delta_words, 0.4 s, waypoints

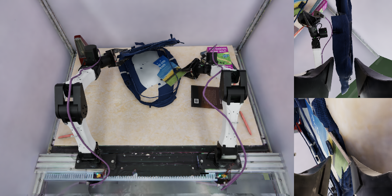R 203 931 692, -66 57 50, 47 82 -31, 36. L -137 721 660, 76 27 59, -25 -72 65, 40. Camera 956, -3 88 48, 100 3 0

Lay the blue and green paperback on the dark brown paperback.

R left 8 up 2 away 10 tipnear 1 cw 1 open 2 L right 0 close 25
